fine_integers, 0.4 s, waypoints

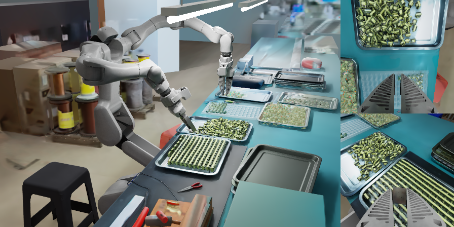R 494 -86 121, 43 36 -83, 69 -73 4, 35. L 564 409 169, 0 9 -100, -100 1 0, 15. Camera 945 -1674 800, -31 88 -34, 94 34 0
49429,-8602,12143,-26365,-10710,-8289,3520,56431,40917,16914,-21644,21833,952,1484

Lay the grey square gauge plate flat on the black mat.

49400,-20411,10610,-26271,-9077,-9641,2442,56432,40898,16905,-21651,21827,947,1504
